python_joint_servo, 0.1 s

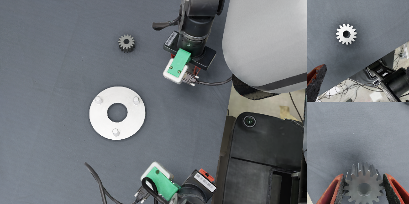R joints 6 137 -30 -41 -91 31, 213 -153 70, 5 18 -98, 95 -31 -1, 42. L joints -10 135 -19 38 88 -84, 167 139 125, 1 -31 -95, -48 -84 26, 90. Camera 219 203 831, 7 -32 -95, -98 -20 0
right.servo_j([0.108, 2.384, -0.528, -0.711, -1.580, 0.550])
right.gripper.move(0.042)
left.servo_j([-0.181, 2.355, -0.326, 0.655, 1.527, -1.468])
left.gripper.move(0.090)

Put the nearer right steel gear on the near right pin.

right.servo_j([0.110, 2.381, -0.520, -0.718, -1.584, 0.550])
right.gripper.move(0.030)
